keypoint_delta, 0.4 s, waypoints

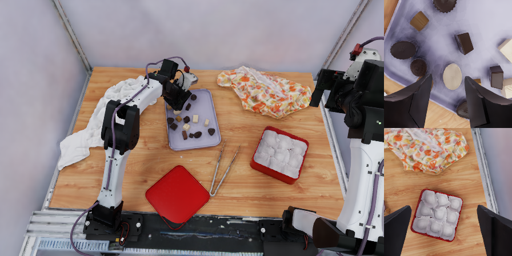R 385 577 450, 17 51 84, 98 0 -20, 86. L -68 922 678, 40 85 35, 62 3 -78, 41. Camera 976, -1 86 52, 100 1 0

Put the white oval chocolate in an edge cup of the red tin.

R500499500500501500500501500 L501519496496501501502502494
